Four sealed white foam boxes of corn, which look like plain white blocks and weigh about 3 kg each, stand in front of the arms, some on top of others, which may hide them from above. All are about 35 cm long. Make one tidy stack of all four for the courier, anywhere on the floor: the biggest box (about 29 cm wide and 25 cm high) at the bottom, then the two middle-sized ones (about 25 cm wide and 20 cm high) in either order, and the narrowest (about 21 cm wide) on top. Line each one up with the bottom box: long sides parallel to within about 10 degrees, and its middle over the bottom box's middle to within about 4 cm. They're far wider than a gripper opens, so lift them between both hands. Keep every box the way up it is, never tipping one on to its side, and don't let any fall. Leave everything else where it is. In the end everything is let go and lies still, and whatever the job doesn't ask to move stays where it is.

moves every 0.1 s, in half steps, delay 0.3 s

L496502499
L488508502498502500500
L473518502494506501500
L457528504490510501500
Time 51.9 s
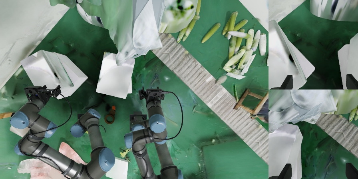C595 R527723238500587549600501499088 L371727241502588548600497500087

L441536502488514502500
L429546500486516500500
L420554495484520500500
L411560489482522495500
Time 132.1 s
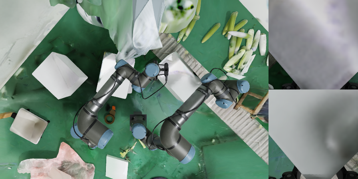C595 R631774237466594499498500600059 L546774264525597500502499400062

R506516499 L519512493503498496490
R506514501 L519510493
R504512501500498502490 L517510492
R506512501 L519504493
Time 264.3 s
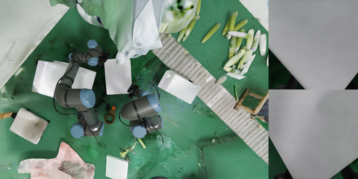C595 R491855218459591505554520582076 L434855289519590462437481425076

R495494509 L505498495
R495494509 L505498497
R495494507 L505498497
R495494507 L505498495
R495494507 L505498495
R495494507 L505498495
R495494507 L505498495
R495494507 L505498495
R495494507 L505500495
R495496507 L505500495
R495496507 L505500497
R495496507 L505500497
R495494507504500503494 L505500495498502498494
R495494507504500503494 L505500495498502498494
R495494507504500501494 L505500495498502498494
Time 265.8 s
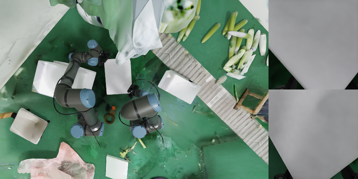C595 R491855218459591505554520582076 L434855289519590462437481425076

R495496507 L505500495
R495496507 L505500495
R495496507 L505500495
R495496507 L505500495
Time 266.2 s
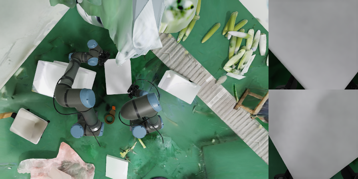C595 R491855218459591506554519582076 L434855289519590462437481425076

R495496507 L505500495
R495496507 L505500495
R495496507 L505500495
R495496507 L505500495
R495496507 L505500495
R495496507 L505500495
R495496507 L505500495
R495496507 L505500495
R495496507 L505500495
R495496507 L505500495
R495494507502500502488 L505500495498500500488
R495494507 L505500495
R495494507 L505500495
R495494507 L505500493
R495494507 L505500495
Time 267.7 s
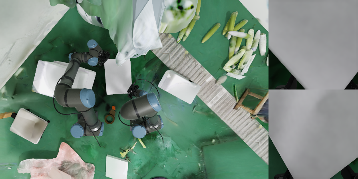C595 R491854218459591505554520582076 L434855289519590462437481425076

R495494507 L505500495
R495494507 L505500495
R495494507 L505500495
R495494507 L505500495
R495494507 L505498495
R495494507 L505498495
R495494507 L505498493
R495494507 L505498495
R495494507 L505498495
R495494507 L505498495
R495494507 L505498495
R495492507 L505498495
R495492507 L505496495
R493492507 L505496495
R493492509 L505494495
R493490509 L505492495
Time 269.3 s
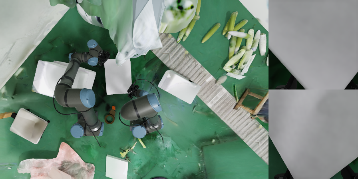C595 R491854218459591505554520582075 L434855289519590462437481425076

R495488509 L507490495
R495486509 L507488497
R495484509 L507486495
R495482509 L507486495
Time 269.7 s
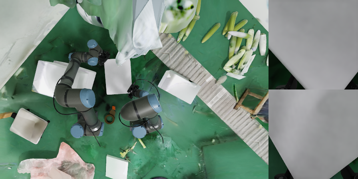C595 R491854218459591505554520582075 L434854289519590461437481425076

R493482507 L507484495
R493484507 L507486495
R493484507 L507486495
R495488509 L507490495
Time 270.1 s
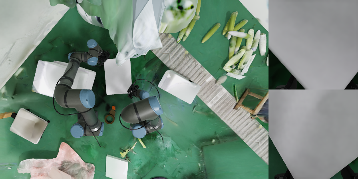C595 R491852218459591505554520582075 L434853289519590461437481425075

R495490509 L507492495
R495494509 L507496495
R495494509 L507496495
R495494509 L507496495
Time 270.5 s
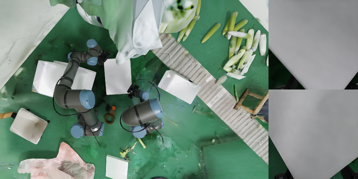C595 R491851218459591505554520582075 L434851289519590461437481425075

R493494509 L507496495
R493494509 L507496495
R493494509 L507496495
R495494509 L507496495
R495494509 L507496495
R495494509 L507496495
R493494509 L507496495
R493494509 L507496495
R493492509 L505494495
R493490509 L505492495
R493486509 L503488494
R492484511 L501486494498498498490
R492480511504496503490 L497484492
R492478511 L497482492498496498490
R492474513504496503490 L495478491
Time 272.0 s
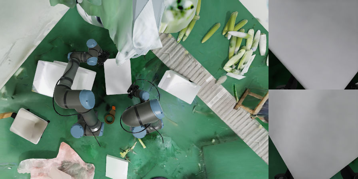C595 R491850218459591505554520582075 L434850289519590462437481425075

R490474513504496503490 L495476493500496500490
R490472513 L493474491
R490472513504496503490 L493474491498496500490
R490470513504496503490 L493474491
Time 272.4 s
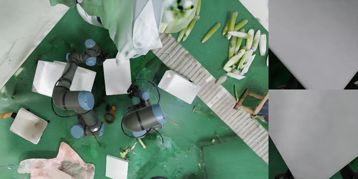C595 R491847219459591504552520583074 L432847289520590462439481423075

R492470513 L493476491498496498490
R492470511504496503490 L495474491
R492470511502496502490 L495474491500496498490
R492470511502494502490 L495472491
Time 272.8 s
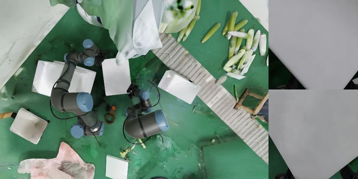C595 R490843219458591503550520584073 L430844288520590462440481422074

R492470511504494503490 L495474491498496500490
R490470511504496503490 L495472491498496500490
R490470511504496503490 L495474489
R490468511 L495472489500496498490
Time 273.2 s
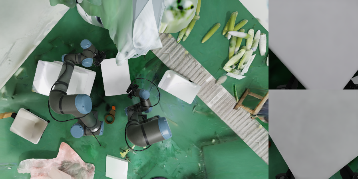C595 R490839220458591502548520586073 L428840287521590463442481421074

R492468511504496503490 L496474487
R492468511504496503490 L496472487498496498490
R492468511504494503490 L495472489498496500490
R493468509504494503490 L496470487
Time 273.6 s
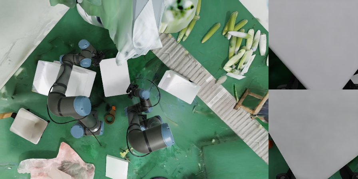C595 R490835220458591501546520586072 L426836286522590463444481419073

R493466509504496503490 L498472488500496498490
R493466509504496503490 L496472487500496498490
R493466509 L498472488
R493466509504496503490 L498470488498496500490
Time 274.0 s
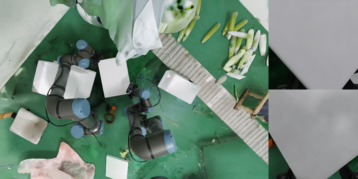C595 R490831220458591500543520588071 L424831284523590464446481418072

R493466509504496503490 L498470488
R495468509504494503490 L496472487498496500490
R495470509 L498476488
R495474507 L500480488500496498490
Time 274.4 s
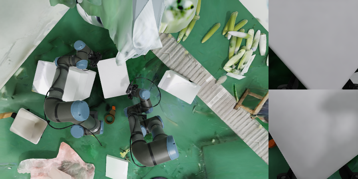C595 R490826220458591499542520589070 L423827283524590464448481417072

R493478507 L501484492
R493482507 L503488494
R493486509 L505490495
R493488509 L505492495
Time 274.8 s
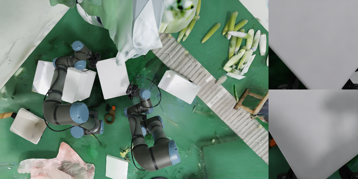C595 R490823220458591499540520589070 L422824282524590465449481416071

R493490509 L505494495
R493490509 L507496495
R493492509 L507496495
R493492509 L507496495
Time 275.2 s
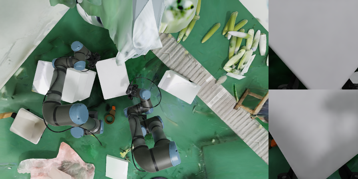C595 R490822220458591499540520589069 L421823281525590465450481415071

R493492509 L507496495
R493490509 L507496495
R493490509 L507496495
R493490509 L507496495
R493492509 L507496497
R493492509 L507496497
R493490509 L507496495
R493490507 L507496495
R493492507 L507496495
R493492509 L507496497
R493492509 L507496497
R493488509502498502490 L507494495
R493486507 L505490493
R493482507 L503486492498498500490
R493478507504498503490 L503482490
R495474507504496503490 L501480490
R495470509504496503490 L500476488500498498490
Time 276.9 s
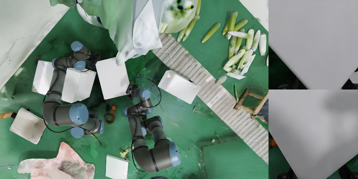C595 R490822220458591498540520589069 L421822281525590465450481415071

R495468507504496503490 L498474486498496498490
R493464507504496503490 L498470486
R495462507504494503490 L500466486498496498490
R495460507504494503490 L500464486
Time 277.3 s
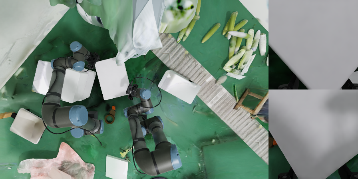C595 R491818220458591497538520590068 L420819280525590466452481415070

R495460505504496503490 L500466486500496498490
R493460505504496503490 L500466486500496498490
R495462505 L498466486500494498490
R495462505502494502490 L498466486
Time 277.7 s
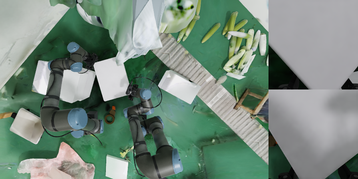C595 R491813219459591496536520591067 L419813278526590466453481414070

R495462505 L498466486498496500490
R495460505502494502490 L498466488498496500490
R495460505504496503490 L498464488
R495460507504496503490 L498466488500496498490
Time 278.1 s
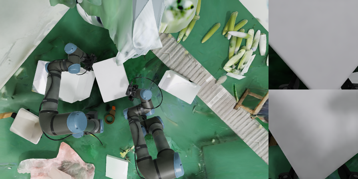C595 R491807219459591495533520592067 L417808276527590467456481412069

R495462507504496503490 L498464488
R495462507 L498466488500496498490
R495462505502496502490 L500464488
R493460507502496502490 L497464490500496498490
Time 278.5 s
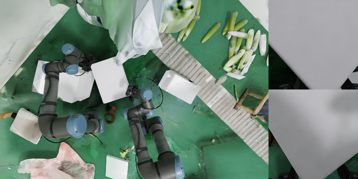C595 R491802219459591494531520593066 L416803274528590467458481411069

R495460507502496502490 L499464490500496498490
R493460507504496503490 L499464492500494498490
R495462505504496503490 L499466490
R493460507504496503490 L497464492
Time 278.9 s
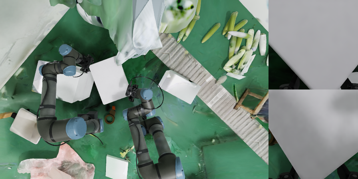C595 R491796219459591493529520594065 L415797272529590468460481410068

R495460507502496502490 L497464492500496500490
R495460509502496502490 L497462492
R495464507 L499466492
R493468507503496505490 L501470494500498498490
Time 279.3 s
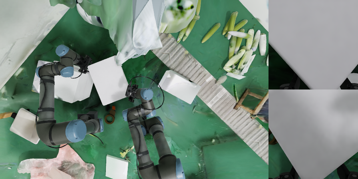C595 R492791220459591493527520594065 L413791271530590469462481409067

R493472505 L501476494
R493476505 L503480496
R493480505 L503484496
R495484505 L505488497
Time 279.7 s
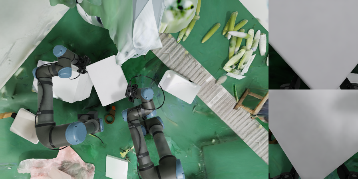C595 R492786220459591492525520595064 L412787270530590469464481409066

R495488505 L505490497
R495490503 L504494499
R493492503 L504494499
R493492503 L504494499
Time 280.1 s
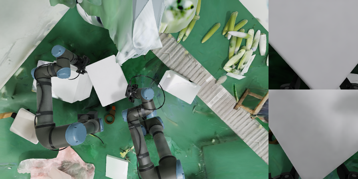C595 R492785220459591492524520595064 L412785270530590469464481409066

R493492505 L504494499
R493492505 L504496499
R495494505 L504496499
R495494503 L507496497
R495494503 L507496497
R493492503 L506496499
R493492503 L504496499
R493492503 L505496497
R493494503 L507496497
R493490503 L505492497
R495488505 L505490497500498500490
R495482505502498500490 L505484497
R495478505 L503482496
R493474507 L501476494
R493470507504496503490 L501472494500498498490
R495464507 L501468494
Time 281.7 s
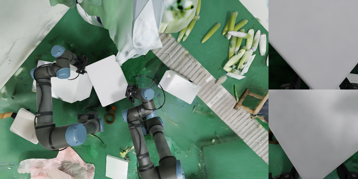C595 R492783220459591491524520595064 L412784270530590470465481408065

R495462507504496503490 L501466494500496498490
R495460507 L501464494
R495460507504496503490 L501462494
R497460508 L503462494500498498490
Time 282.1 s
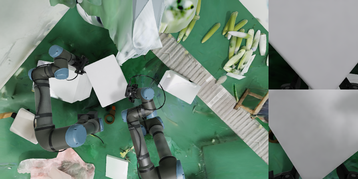C595 R492779221459591491523519595063 L411779269531590470466481408065

R497460508504496501490 L503462494500496498490
R497460508 L503462494
R497460506502496500490 L503462494502498498490
R495460507 L503462494
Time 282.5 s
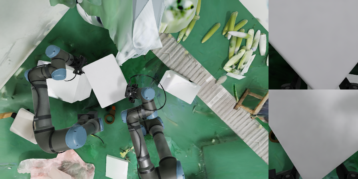C595 R492773222460591491521519596062 L410774269532590471468481407065

R497462506 L505462495503498496490
R497462506 L505462497
R497462506504498503490 L507462495
R497460506 L505462497500498498490
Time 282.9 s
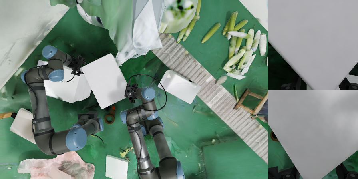C595 R492767222460591491519518596061 L410768268532591472469482407064

R497462506 L505462495
R497460506504496503490 L505464495
R497460506 L505462497502498498490
R499460508 L505462497
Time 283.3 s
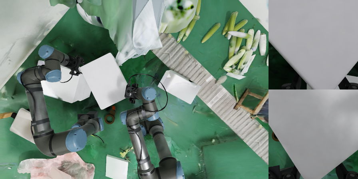C595 R493761223460591491519518597060 L410762268533590473470482406063

R499462508 L505462497
R497464508502498500490 L505462497500498498490
R497462506 L503462494
R497462508 L503462496502496498490
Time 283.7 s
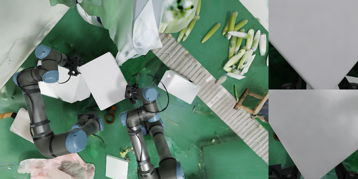C595 R493755224460591491517517597059 L410756267534590474471483406063

R497462508502496502490 L503462496
R495464507 L503462496
R495464507 L503462496500498498490
R495468507504498501490 L501466496
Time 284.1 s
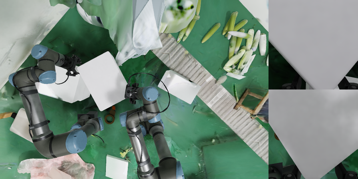C595 R494749224461592491516517597059 L409750267534590475473484405062

R495470509 L500470498
R495476507 L500476498502498498490
R493478507502498502490 L502480498
R493486505 L503484496
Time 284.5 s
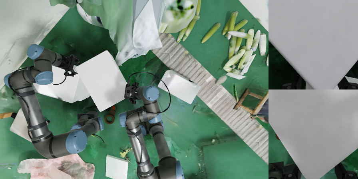C595 R494745225462592491515516598057 L408745267535590475474484405062

R493488503 L505488497
R493490503 L505490497
R493492503 L505492497
R493494503 L505492497
